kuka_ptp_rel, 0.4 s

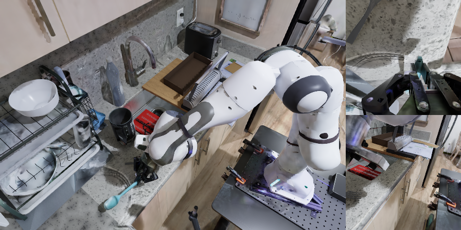R joints 29 22 14 -123 62 164 -97, 484 446 213, 13 56 -82, -98 21 -2, 16. Camera 157 654 1074, 38 -52 -77, -81 -59 0

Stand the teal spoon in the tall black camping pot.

PTP_REL {A1 0.00, A2 -0.91, A3 -0.18, A4 -0.17, A5 -1.18, A6 -0.78, A7 1.03}
GRIP(0.0)
